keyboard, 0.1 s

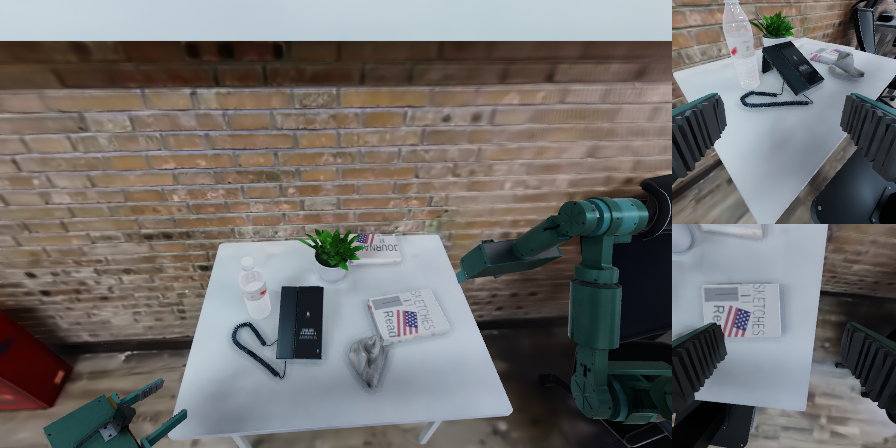R 332 579 459, -7 92 38, 98 0 18, 80. L -321 679 222, 60 35 72, 77 0 -63, 80. Base. Head 0 43. Camera 845, 1 68 73, 100 -1 0

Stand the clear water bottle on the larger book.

B 5 0 -0.1
